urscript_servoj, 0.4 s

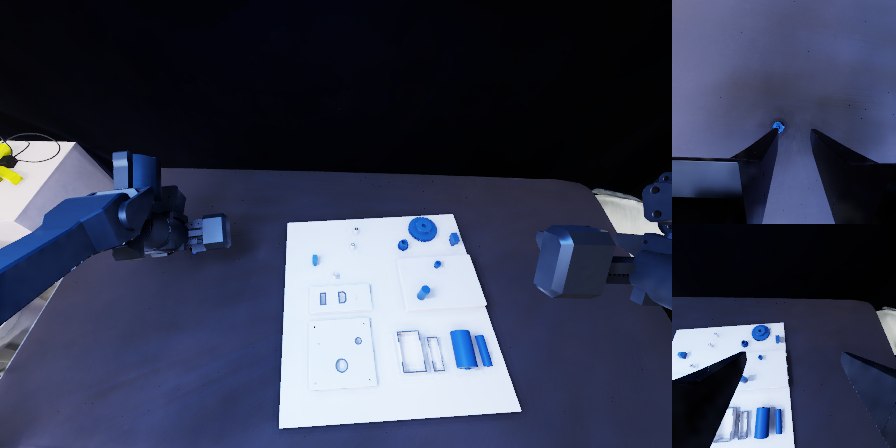R joints -1 70 73 -45 -1 0, 350 -253 269, 74 0 -67, -1 -100 -1, 86. L joints 8 116 85 -35 -1 -1, 468 320 51, 40 7 -92, 16 -99 0, 29. Camera 186 22 548, 55 2 -84, 1 -100 -1
servoj([-0.0169, 1.2218, 1.2726, -0.7836, -0.0164, 0.0065]) # right
rq_move(0) # right
servoj([0.1435, 2.0291, 1.4827, -0.6107, -0.0100, -0.0127]) # left
rq_move(170) # left

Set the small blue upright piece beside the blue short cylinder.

servoj([0.1279, 2.0128, 1.4918, -0.6322, -0.0133, -0.0183]) # left
